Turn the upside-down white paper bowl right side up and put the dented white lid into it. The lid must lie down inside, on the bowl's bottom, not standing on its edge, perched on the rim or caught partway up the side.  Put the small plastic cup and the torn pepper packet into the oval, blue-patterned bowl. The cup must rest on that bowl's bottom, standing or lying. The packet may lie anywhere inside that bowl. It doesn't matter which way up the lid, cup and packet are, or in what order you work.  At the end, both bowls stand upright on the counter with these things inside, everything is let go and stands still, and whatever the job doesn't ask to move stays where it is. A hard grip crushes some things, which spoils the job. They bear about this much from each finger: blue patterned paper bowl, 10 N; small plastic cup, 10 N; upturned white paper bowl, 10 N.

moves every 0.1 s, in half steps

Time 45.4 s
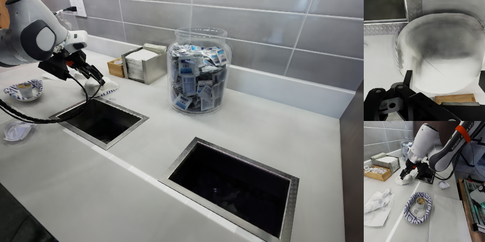C537 R411590436523588542418495556087e363464332

R511508524
R511508524
R510510520
R506508515
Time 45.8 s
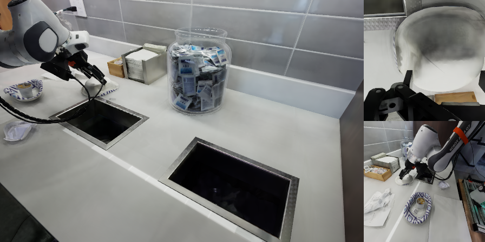C537 R412591439524587544417494556087e363465333

R503506510
R501500504
hold
R499496498
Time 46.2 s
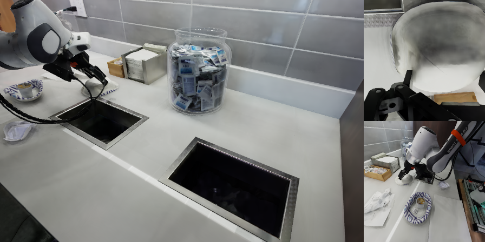C537 R413592440524586544417494556087e364466335

R499496496
R499498496
R499498496
R499498496
R499498496
R499498496
R499498496
R499498496
R499498496
R499498496
R499498496
R499498496
R499498496
R499498496
R498498494
R498500494
R498500494
R499502496
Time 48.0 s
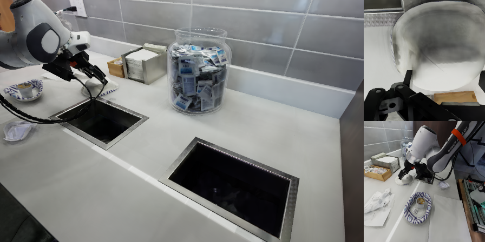C537 R413591440524586544417494556087e364465334

hold
hold
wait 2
R500500500500500500495
R500500500500500500495
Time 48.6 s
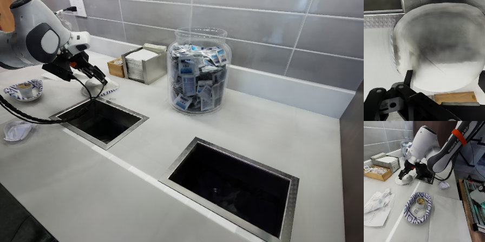C537 R413591439524586544417494556085e364465334

hold
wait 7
R499492498
R496486495
R492474494
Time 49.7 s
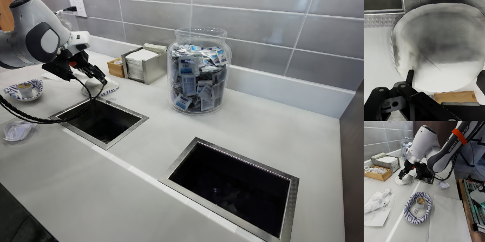C537 R413591439524586544417494556083e363465334

R488464493
R488470493
R488480495
R489490497
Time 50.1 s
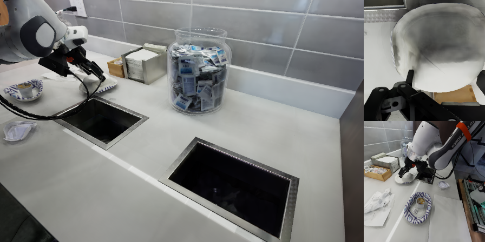C537 R412587438524586544417494556083e362463331

R492498500
R492500502
R494500502
hold
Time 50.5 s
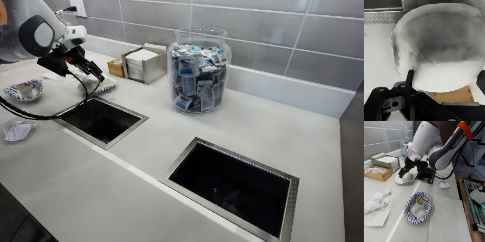C537 R411587438524586544417494556083e362462331

hold
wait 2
R496484499499502502500
R487470498497504505500
R484466496495510520500
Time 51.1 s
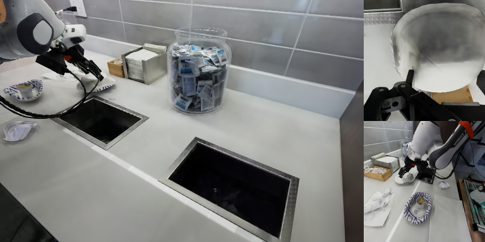C537 R410585438523587543418493557083e362461329

R484466496493518533500
R488470495491520542500
R496472499492520544500
R495476506492520546500
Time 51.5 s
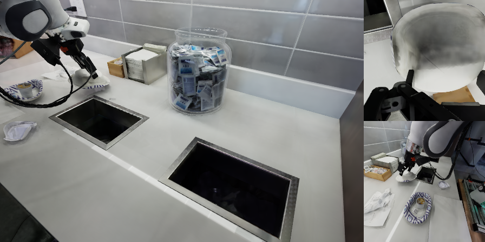C537 R407581435509593536428481567083e364459323

R495480510493522548500
R492482515494522550500
R490482517494522550500
R491482519494522552500
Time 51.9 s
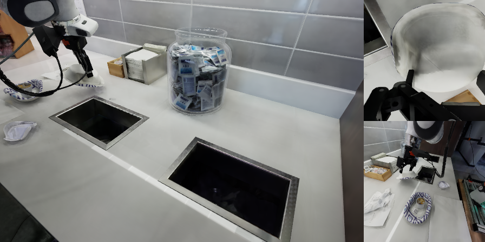C537 R404577433490595531444469577083e366459321

R492484521494522552500
R491488526494524552500
R491492527495526554500
R489496528495528554500
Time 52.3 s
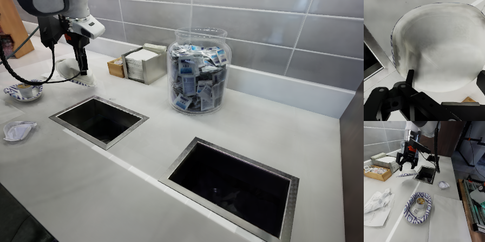C537 R401574432470591528461462584083e369460321

R487498529493528554500
R487500529493530554500
R488500531493530554500
R486502531493530554500
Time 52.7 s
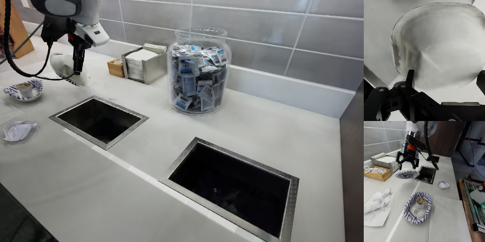C537 R396572431451583528482459589083e374462322

R486502531491530555500
R486506529491530555500
R486508529491532555500
R486512529491532555500
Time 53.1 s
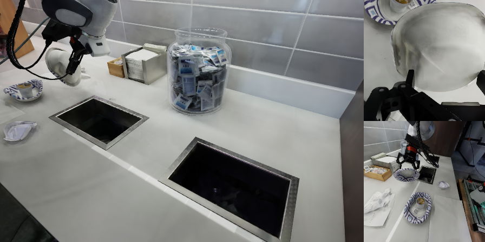C537 R391572432435570531504462593083e379465323

R487514529490532553500
R489518528488532553500
R489520528488532553500
R493524527489532555500
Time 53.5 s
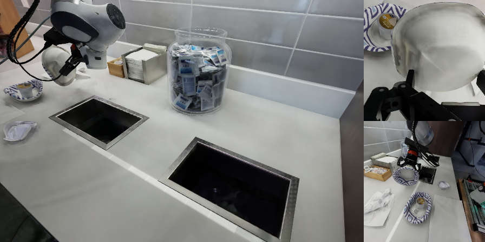C537 R387572432424554537524471593083e385469323

R495528524489532555500
R498534523489532555500
R500538521489530555500
R505532517491524540500
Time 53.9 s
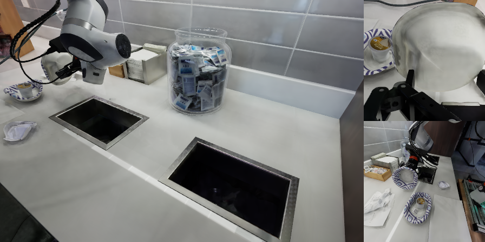C537 R384575433418536544541484590083e391474324

R507532517490522538500
R509530516490522536500
R509528516489522534500
R510532514491518527500
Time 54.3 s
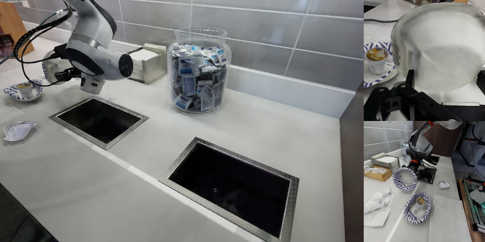C537 R383577434416524549549494587083e395479325

R510536512493514519500
R512536511494512514500
R512532511495510510500
R512526513496510507500
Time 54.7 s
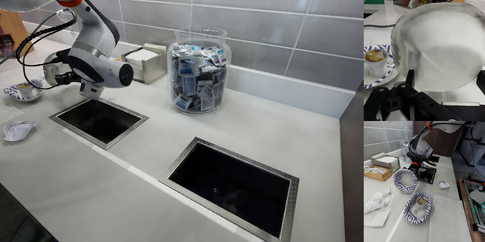C537 R383579434416521551551498586083e397481325

R514522513495508506500
R514520513495508506500
R516520512495508506500
R515520510495508506500
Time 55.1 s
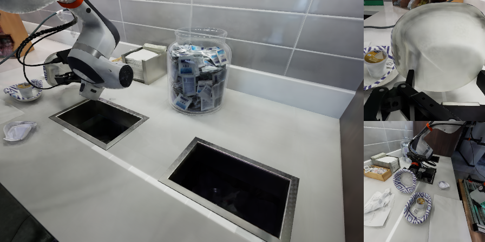C537 R383579434417520551552499585083e397482325

R515520510497508503500
R513518509498506501500
R511514509
R507508509
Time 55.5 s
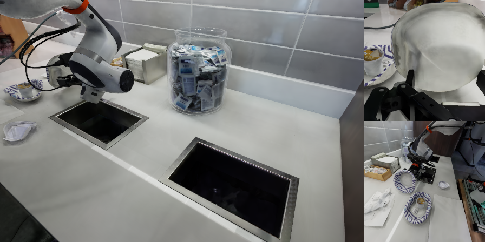C537 R384582435418519554555501584083e399483325

R504502505
hold
hold
hold
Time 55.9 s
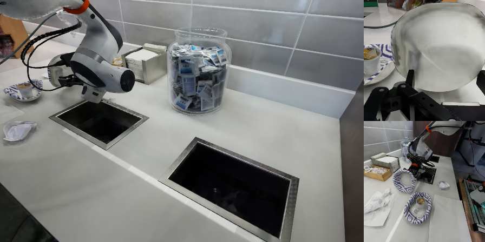C537 R385582435418519554555500584083e399483325

hold
hold
hold
hold
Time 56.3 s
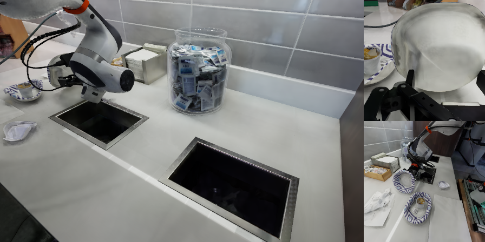C537 R385582435418520554555500584083e399483326

hold
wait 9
R499514496498500499500
R503526495494500495500
R508534491493500491500
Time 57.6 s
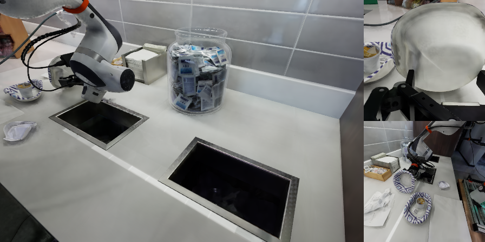C537 R385583435418521554555500583083e398483326

R513538488493498490500
R516540483492498488500
R517542480490496486500
R521542477485496477504
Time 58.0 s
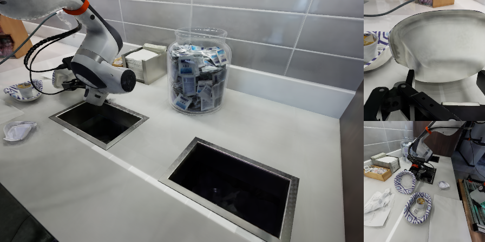C537 R388588434420527554556500583083e397483327

R522542477479496469500
R521536477474494460500
R516528475470494454500
R513520473468494453500
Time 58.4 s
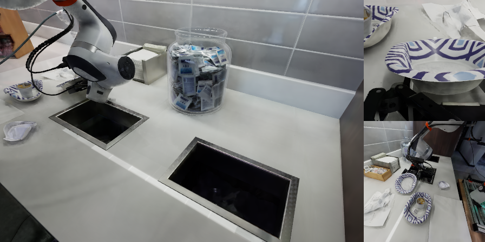C537 R393593433427546550556500583087e393479328

R512516469467496451500
R517510464468496455500
R522508460471496458500
R530508454477496469500
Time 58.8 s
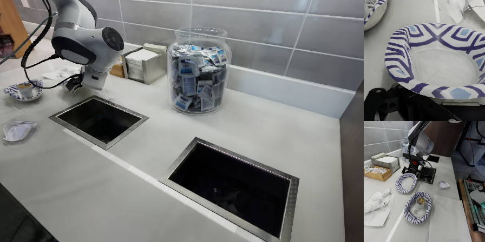C537 R396593431439567542556499583087e384472328

R539510449483496476500
R550510444484496480500
R555512445484496482500
R541510455487496485500
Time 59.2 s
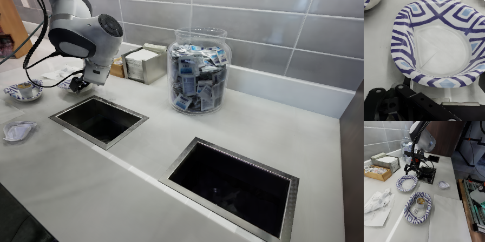C537 R404593425446576537556499583087e381469327

R531504462487496485500
R522500467487494485500
R518498470487494485500
R515498473487494485500
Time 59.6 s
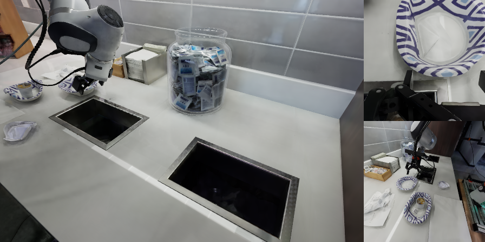C537 R409591422451580534556499583087e380467326

R513500473488496487500
R511504474490496488500
R509506474491496490500
R509506474491494490500
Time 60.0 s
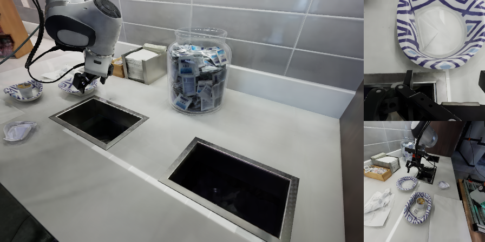C537 R411589420455583532556499583087e378465325

R510506476491494492500
R505508482492494494500
R501512483494496495500
R498514486494494495500
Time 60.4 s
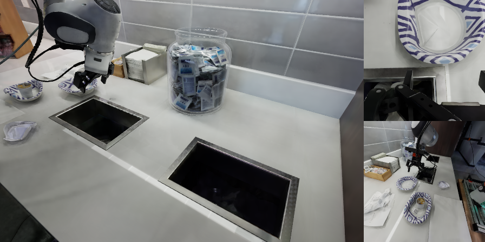C537 R413589419457585531556499583087e377465324

R496514487495494497500
R496514487495494497500
R496514487495494497500
R497512488495496497500
R496510495
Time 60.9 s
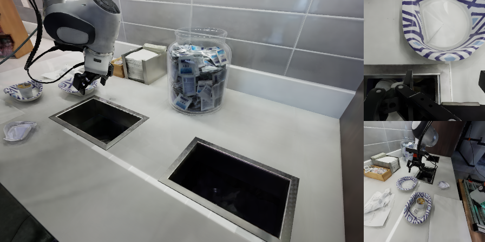C537 R412590417457586528555500584087e377465324

R498506499
hold
hold
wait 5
R494490487503486497500
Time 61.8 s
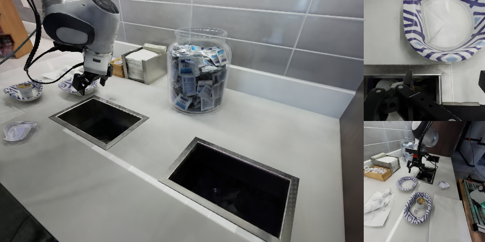C537 R412590417458586527554500584087e377465324

R485478475504472493500
R476466461507458488500
R467452451509448487500
R463446442509444487500
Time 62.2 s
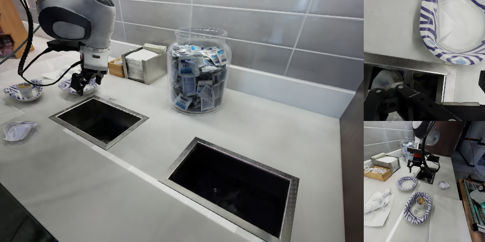C537 R410588414459589522538495592087e374463322

R461444438509442487500
R460448434509442487500
R458452433509442487500
R457458431509442487500
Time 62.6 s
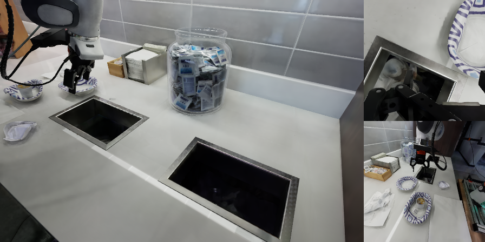C537 R405582407461591514511490599087e368458317

R457462429508442485500
R454466428506442486500
R454468428506442486500
R454472428507442488500
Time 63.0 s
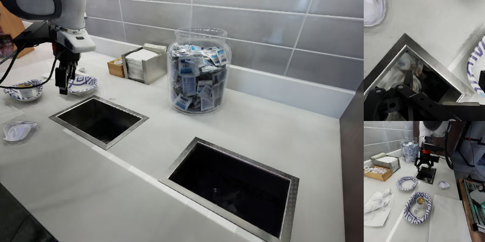C537 R400579398466594507484487598087e361454312

R454474428509442487500
R454480428509442487500
R454482428508442485500
R455486430510442483500
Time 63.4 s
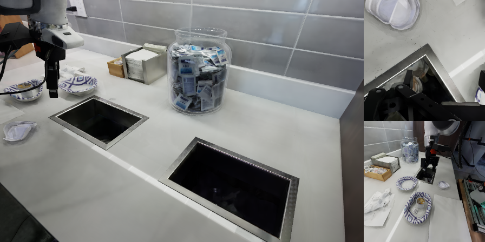C537 R394577389471596500457487589087e353451306

R456488434511442482500
R458488435511442482500
R460488434511442482500
R460488434511442482500
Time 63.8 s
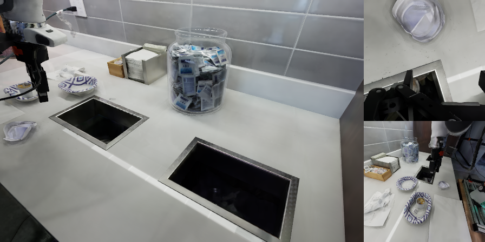C537 R388577380479598497434488574087e344449299

R460490434511442482500
R461490436511442482500
R461492436511442482500
R472490454509456487500
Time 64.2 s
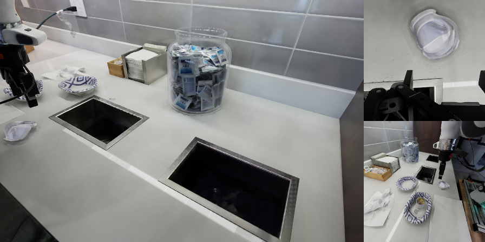C537 R383578371488599496416492554087e336448290

R476492459509460487500
R479494464509462489500
R480496468509462489500
R485496475508470491500
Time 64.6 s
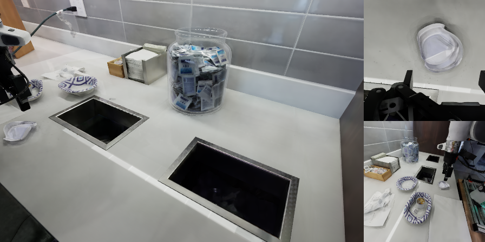C537 R380579366493600497408495540087e330449283

R488498481508474491500
R490500486507476494500
R490502488507476494500
R491502490507476494500
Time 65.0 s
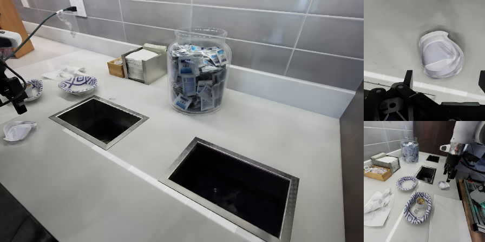C537 R378580363497600498405498531087e327450280

R491504492507476494500
R491502492507476494500
R494500495505480496500
R495494497504486499500
